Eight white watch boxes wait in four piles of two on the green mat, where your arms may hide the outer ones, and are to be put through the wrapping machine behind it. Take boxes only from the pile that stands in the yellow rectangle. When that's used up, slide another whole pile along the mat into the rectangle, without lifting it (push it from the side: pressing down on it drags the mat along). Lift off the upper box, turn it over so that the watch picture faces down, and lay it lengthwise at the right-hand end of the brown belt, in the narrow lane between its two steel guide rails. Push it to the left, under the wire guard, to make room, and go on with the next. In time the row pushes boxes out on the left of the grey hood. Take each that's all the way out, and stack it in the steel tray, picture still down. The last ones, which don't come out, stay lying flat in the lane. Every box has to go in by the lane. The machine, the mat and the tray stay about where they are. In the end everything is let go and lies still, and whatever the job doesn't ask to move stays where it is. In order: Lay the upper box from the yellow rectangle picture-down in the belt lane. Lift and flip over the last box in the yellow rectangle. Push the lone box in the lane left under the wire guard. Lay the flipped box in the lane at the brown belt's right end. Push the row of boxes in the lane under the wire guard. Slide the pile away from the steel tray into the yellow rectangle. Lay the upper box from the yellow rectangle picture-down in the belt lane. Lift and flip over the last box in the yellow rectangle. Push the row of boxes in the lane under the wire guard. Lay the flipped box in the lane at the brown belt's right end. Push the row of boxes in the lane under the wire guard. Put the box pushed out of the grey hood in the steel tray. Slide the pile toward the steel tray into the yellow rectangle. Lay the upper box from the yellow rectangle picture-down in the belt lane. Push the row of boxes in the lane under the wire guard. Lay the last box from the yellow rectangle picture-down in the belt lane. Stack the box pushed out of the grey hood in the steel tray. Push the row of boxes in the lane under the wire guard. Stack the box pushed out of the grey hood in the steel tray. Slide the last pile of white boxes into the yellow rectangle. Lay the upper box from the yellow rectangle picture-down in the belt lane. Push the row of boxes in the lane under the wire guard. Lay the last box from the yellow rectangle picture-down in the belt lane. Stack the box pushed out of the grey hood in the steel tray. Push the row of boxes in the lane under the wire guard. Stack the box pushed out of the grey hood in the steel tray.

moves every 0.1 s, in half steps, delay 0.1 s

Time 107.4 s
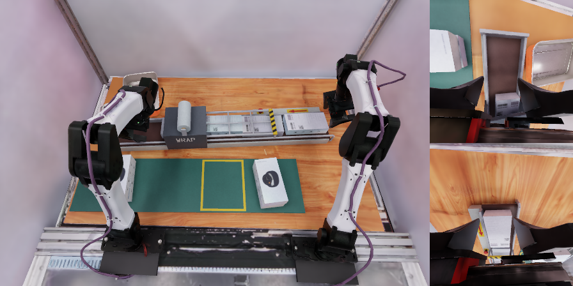C560 R610695396528596506504505400085 L420695379442580514495479598086

R508582491485492535500
R486586486484494531460
R477576488486496527460
R472558491489498522461
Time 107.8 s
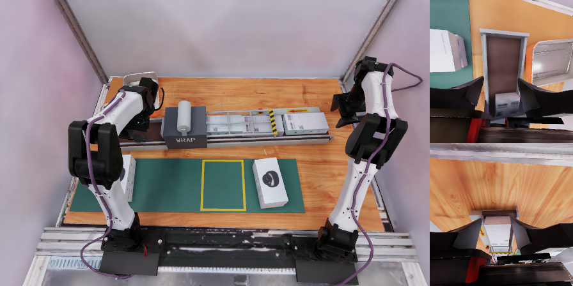C560 R615698396515599506504505400061 L420695379442580514495479598086

R469544494490500516489
R465546495491502515493
R459546494490502513500
R452546492488502514500
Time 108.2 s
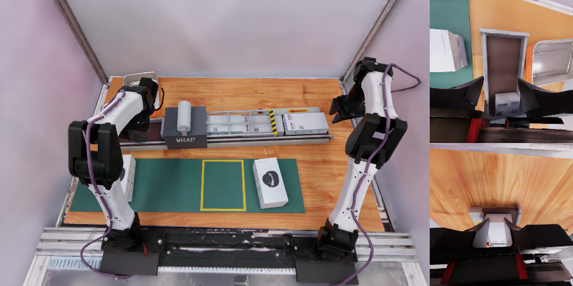C560 R613698397510599506504506400036 L420695379442580514495479598086

R444542491490502513500
R436540490491502515500
R436538487491502515500
R419538488491502518500
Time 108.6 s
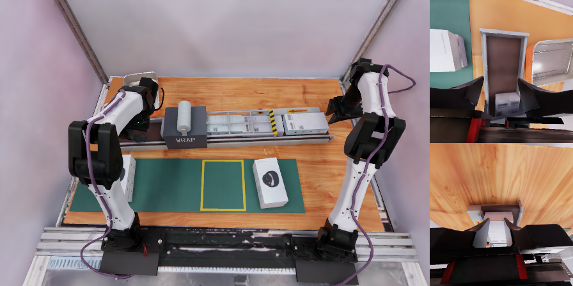C560 R610699397510599507503506400036 L420695379442580514495479598086

R402540489488502520500
R379542487488500523500
R369544485486500524500
R374544478485502520500
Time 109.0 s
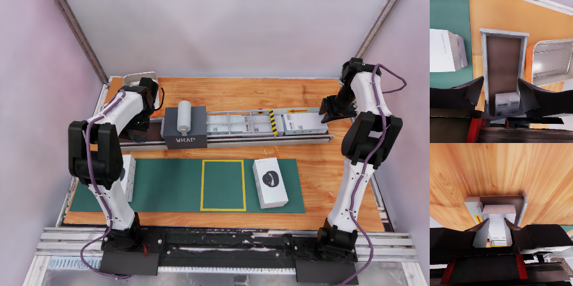C560 R601699397507599507503507400036 L420695379442580514495479598086

R380542479485504517500
R500500500500500500500
R500500500
R518498501
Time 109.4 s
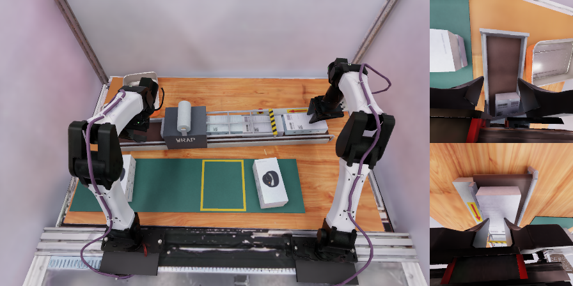C560 R591698397504600508504507400036 L420695379442580514495479598086

R510504497
R507510492
R507512492
R507512492
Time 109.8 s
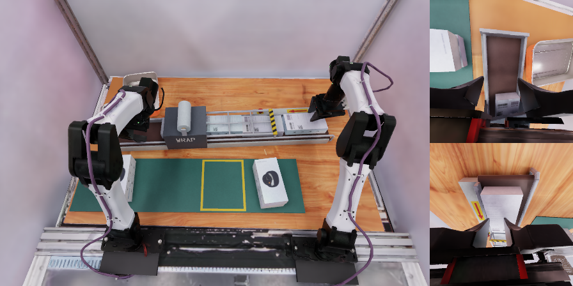C560 R592697398504599510504509401036 L420695379442580514495479598086

R517514483490496498500
R530516476485494494500
R553512470480496491500
R570510469477496488500
R584520471474498487500
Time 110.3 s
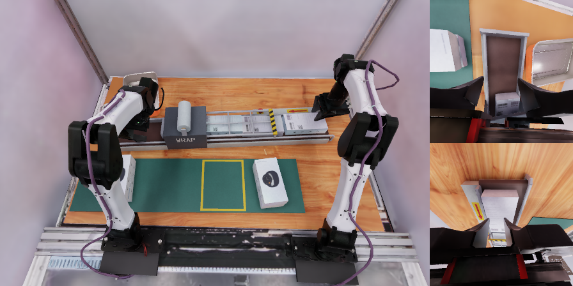C560 R596694397507599509506509401036 L420695379442580514495479598086

R589534470472500487500
R564544471472500491500
R552552481478500492500
R539554491485498494500
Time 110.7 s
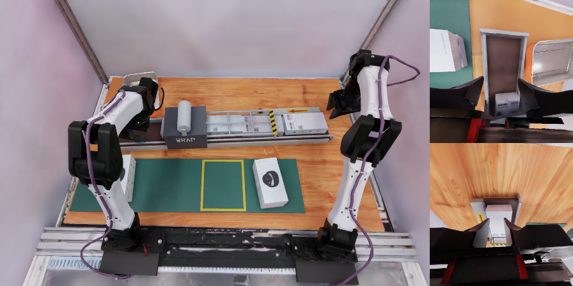C560 R609691397514599505504505400036 L420695379442580514495479598086

R530552499488498494500
R525562503490500498500
R520568502490500498500
R513572503492500499500
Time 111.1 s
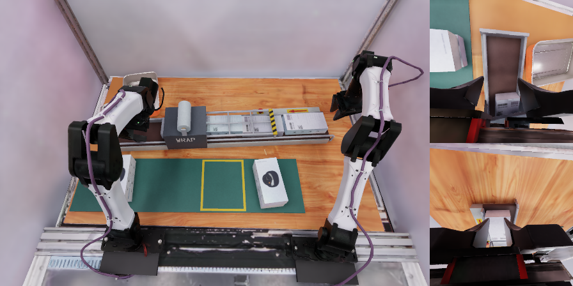C560 R612693397516599504505503400036 L420695379442580514495479598086

R508572501490500500500
R506562498490500500500
R506554495490500500500
R504560489488500502500
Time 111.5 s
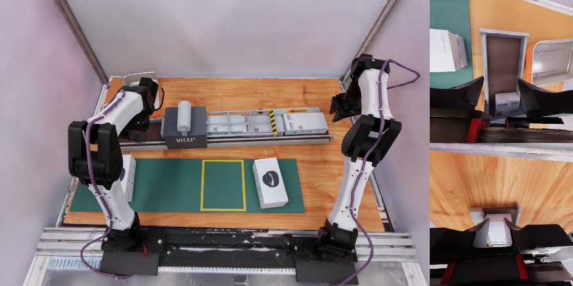C560 R613697397516599504505503400036 L420695379442580514495479598086

R502564483486500501500
R503562482486500501500
R503548487490500500500
R504538492493500501500
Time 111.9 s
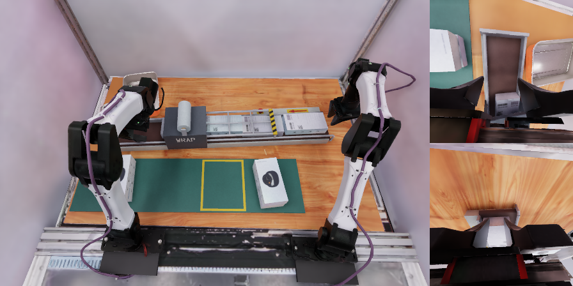C560 R613701396515599500505499400036 L420695379442580514495479598086

R505532491493500501500
R505528493494500499500
R505526493494500499500
R504526492494500499500
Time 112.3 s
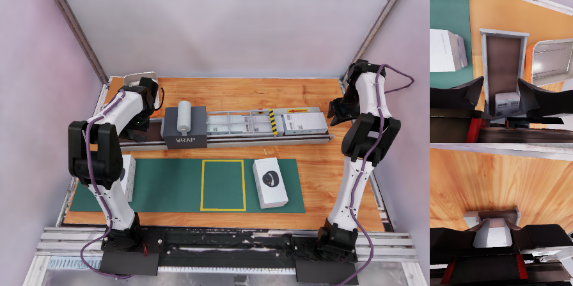C560 R613702396515599500506499400036 L420695379442580514495479598086

R504524492494500499500
R505518493
R503510497
R502506499
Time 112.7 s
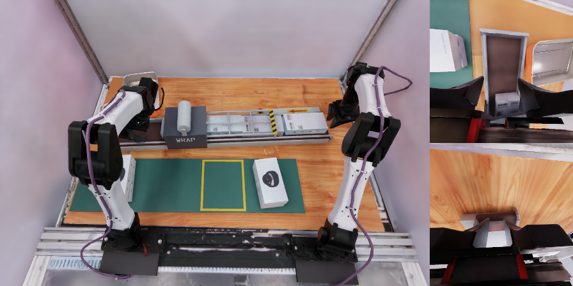C560 R613704395515599498505497400036 L420695379442580514495479598086

R499506498
R499506498
R499504498
R499504498
R499504498
R497504500
R499504498
R499504498
R499504498
R499504498
R499504498
R499504498
R499504498
R497504500
R499504498
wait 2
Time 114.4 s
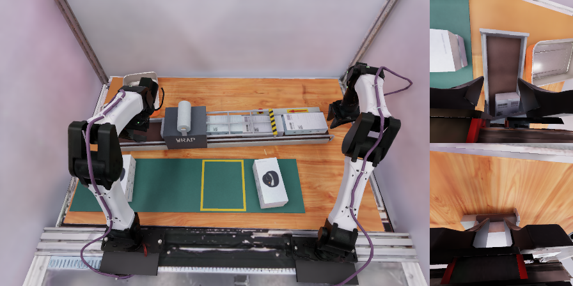C560 R613705395516599498505497400036 L420695379442580514495479598086

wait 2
R483500501499502506500
R464498500500504510500
R453498502500504513500
R448496503501506514500
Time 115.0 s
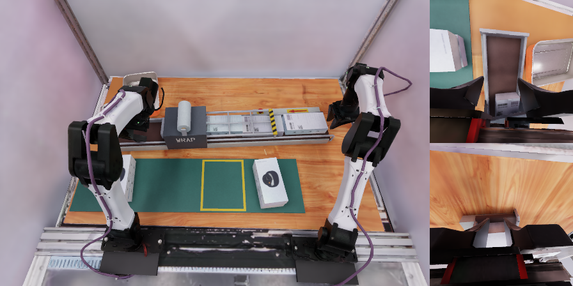C560 R613706394515599497505496400036 L420695379442580514495479598086

R438490506505504516500
R433488506504504517500
R431484507505504519500
R422482512508504519500
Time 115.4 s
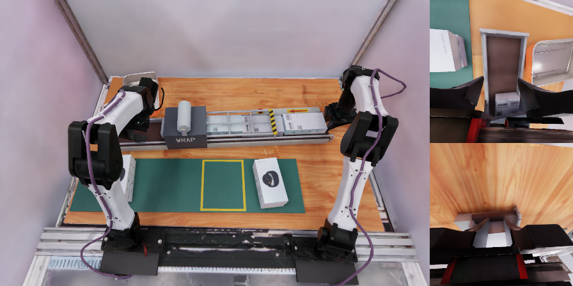C560 R610707394512599496504495400036 L420695379442580514495479598086

R399482509508504522500
R378482508507504525500
R364482507506502523500
R350482502504502525500
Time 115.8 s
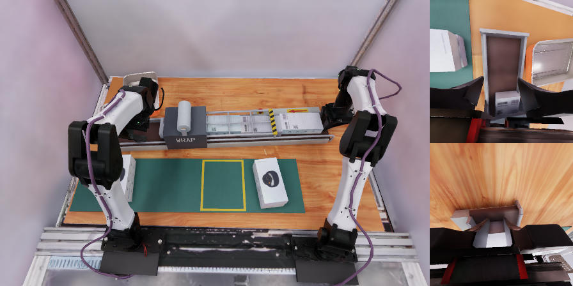C560 R605707394511599496502496400036 L420695379442580514495479598086

R339482498503502523500
R333484496502502522500
R334486492499502521500
R336488488498502522500
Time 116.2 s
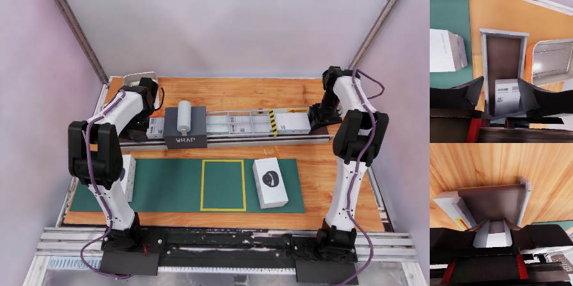C560 R592707393511599496502496400036 L420695379442580514495479598086

R500500500500500500500
R500500500500500500500
R508500501
hold
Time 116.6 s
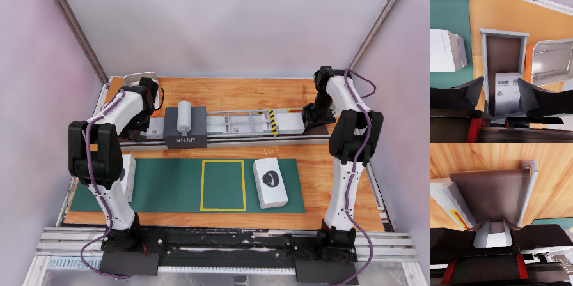C560 R588707393512599496503496400036 L420695379442580514495479598086

hold
R487482506503498507500
R473464509508496514500
R465460510508498517500
